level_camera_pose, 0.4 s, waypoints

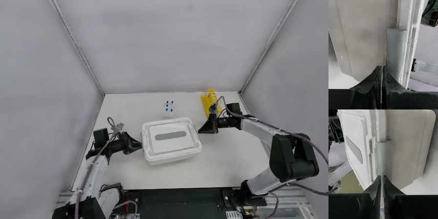R 189 650 380, -92 37 14, 38 92 9, 0. L -131 653 304, 75 39 53, 40 -91 9, 0. Camera 802, -1 77 63, 100 2 0
R547663345408537514538592509000 L467663326575539553540409509000

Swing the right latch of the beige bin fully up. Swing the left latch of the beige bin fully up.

R558662347409538514540591508000 L457662323576538552540409509000
